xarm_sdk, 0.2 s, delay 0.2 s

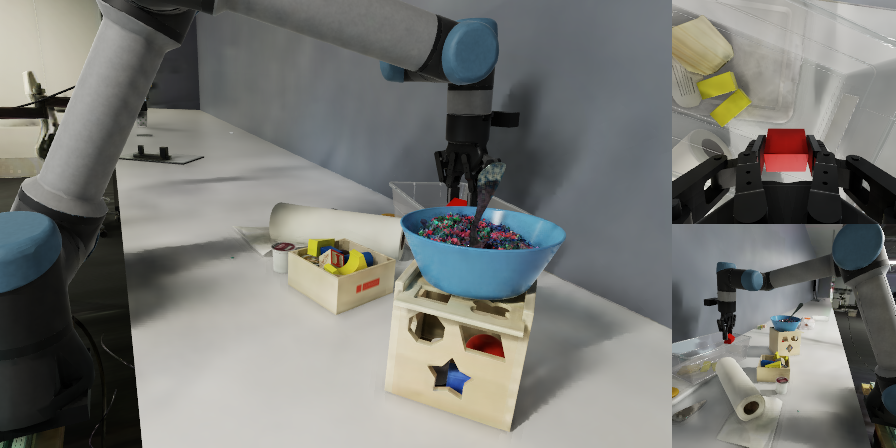R 697 -19 148, 6 -4 -100, 10 -99 5, 36. Camera 126 -626 350, 43 85 -31, 90 -44 5
arm.set_servo_cartesian([697.0, -18.9, 148.2, 177.4, -2.9, 6.0])
arm.set_gripper_position(364)

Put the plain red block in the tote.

arm.set_servo_cartesian([767.1, -40.1, 53.0, 181.5, -3.6, 1.6])
arm.set_gripper_position(149)
